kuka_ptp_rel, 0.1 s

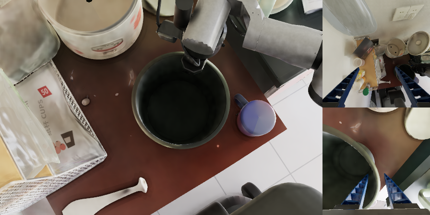R joints -52 -45 48 -76 -60 82 -86, 415 -231 144, 0 0 -100, 53 -85 0, 44. L joints 24 163 39 -55 -30 -72 -94, 530 214 687, 55 -10 -83, -16 -99 1, 101. Camera 208 13 1126, 15 -10 -98, -53 -85 0

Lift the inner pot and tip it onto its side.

R: PTP_REL {A1 0.25, A2 0.80, A3 0.34, A4 1.57, A5 0.41, A6 -1.07, A7 -0.64}
R: GRIP(44.8)
